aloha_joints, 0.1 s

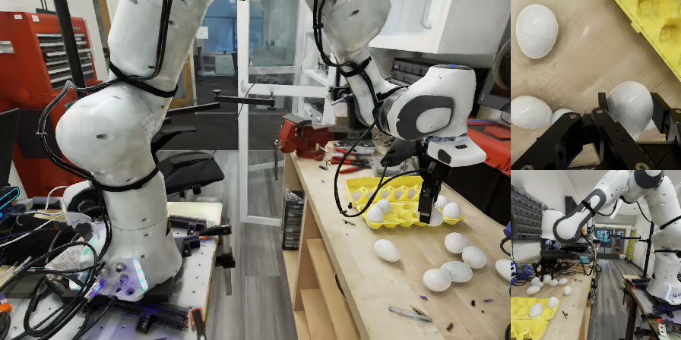R joints 1 28 6 -111 -7 149 52, 660 73 108, 16 0 -99, 65 76 11, 44. Camera 207 -469 497, 4 89 -44, 100 -4 2
[0.014, 0.486, 0.100, -1.938, -0.118, 2.594, 0.904, 0.51]

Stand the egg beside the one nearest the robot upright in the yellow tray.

[-0.078, 0.562, 0.196, -1.802, 0.087, 2.445, 0.865, 0.34]
